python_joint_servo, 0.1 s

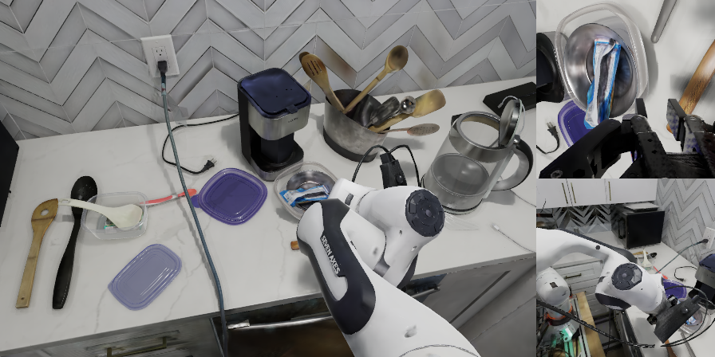R joints 18 -33 -65 -145 -2 153 -140, 412 -333 117, 56 5 -83, -83 -4 -56, 25. Camera -1 -39 865, 59 -20 -78, -31 -95 0
arm.servo_j([0.322, -0.567, -1.129, -2.537, -0.036, 2.674, -2.447])
arm.gripper.move(0.025)

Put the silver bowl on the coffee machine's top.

arm.servo_j([0.354, -0.601, -1.170, -2.544, -0.030, 2.717, -2.496])
